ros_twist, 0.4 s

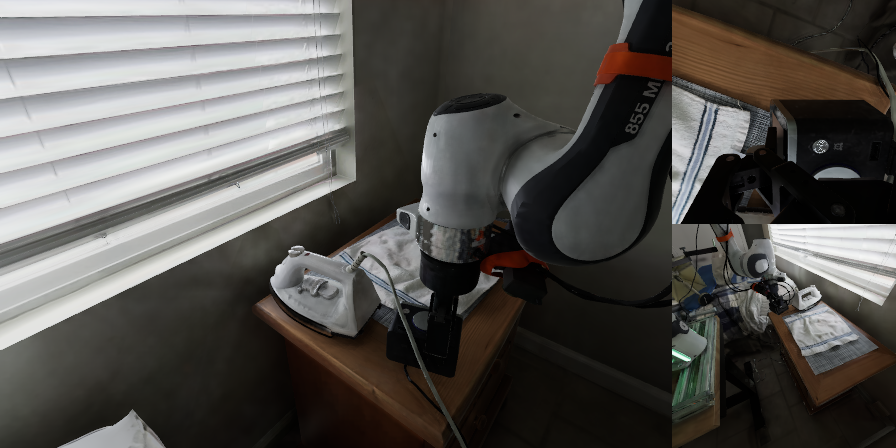R 454 180 72, 0 1 -100, -31 95 1, 77. Camera 317 550 482, 58 -65 -48, -76 -65 -5

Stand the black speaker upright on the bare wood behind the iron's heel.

twist: {linear: {x: 0.003, y: 0.033, z: -0.030}, angular: {x: 0.00, y: 0.00, z: 0.00}}
gripper: {position: 0.038}
